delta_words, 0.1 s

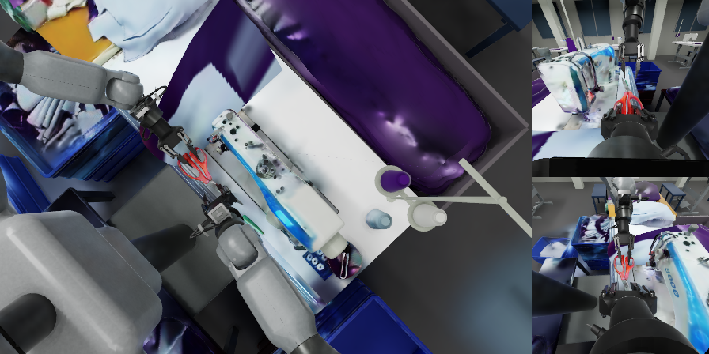R -159 1150 13, -34 85 41, 77 0 64, 42. L -219 1200 101, 59 50 -63, -73 0 -68, 31. Camera 1280, 0 100 5, 100 0 0

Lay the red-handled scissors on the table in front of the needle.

R left 4 down 2 away 5 tipaway 0 open 1 L left 5 down 2 away 4 cw 1 close 31
